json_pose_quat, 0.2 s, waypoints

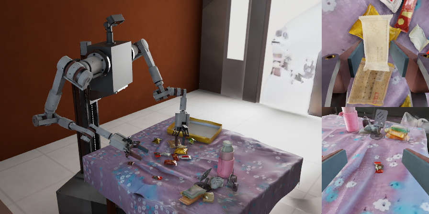R 399 -410 117, 94 -1 -35, 1 -100 3, 78. L 489 -83 38, 4 -35 -94, -67 -71 23, 42. Camera 949 -1676 884, -32 88 -34, 94 34 0
{"right": {"position": [0.399, -0.410, 0.117], "rotation": [0.012, 0.823, 0.011, 0.568], "gripper": 0.078}, "left": {"position": [0.489, -0.083, 0.038], "rotation": [0.158, 0.920, -0.349, 0.081], "gripper": 0.042}}

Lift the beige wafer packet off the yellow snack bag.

{"right": {"position": [0.399, -0.413, 0.116], "rotation": [0.013, 0.823, 0.010, 0.568]}, "left": {"gripper": 0.036}}
